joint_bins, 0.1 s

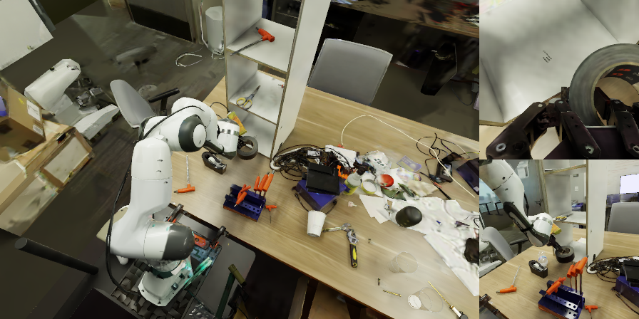R joints 25 49 -22 -101 -89 170 -44, 711 71 120, 60 -29 -75, -54 -84 -10, 31. Camera -58 -324 1236, 48 26 -83, 49 -87 1

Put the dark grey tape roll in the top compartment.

128 128 128 128 128 127 127 0
